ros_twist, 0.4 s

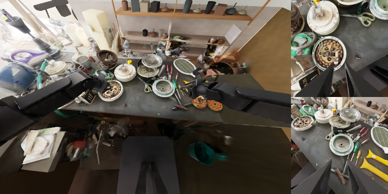R 507 -201 214, 62 44 -65, 58 -81 0, 40. L 540 268 177, 46 -20 -86, -58 -81 -12, 28. Base. Camera 216 25 600, 50 0 -86, 0 -100 0

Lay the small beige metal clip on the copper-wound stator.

right_twist: {linear: {x: 0.000, y: 0.000, z: 0.000}, angular: {x: 0.00, y: 0.00, z: 0.00}}
right_gripper: {position: 0.040}
left_twist: {linear: {x: 0.000, y: 0.004, z: 0.013}, angular: {x: 0.00, y: -0.02, z: 0.00}}
left_gripper: {position: 0.030}
cmd_vel: {linear: {x: 0.000, y: 0.000}, angular: {z: 0.000}}
